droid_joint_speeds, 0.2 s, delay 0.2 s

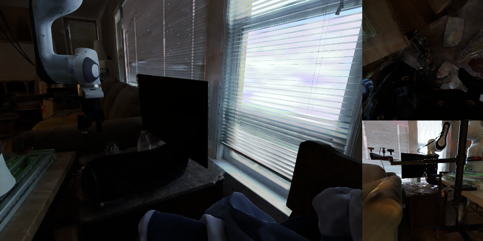R joints 20 15 33 -153 -30 162 106, 349 -193 211, 0 4 -100, 92 -40 -1, 88. Camera -486 -344 490, 93 -26 -26, -27 -96 1

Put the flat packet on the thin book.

[0.45, 0.28, -0.31, 0.23, -0.23, 0.06, 0.42, 0.01]
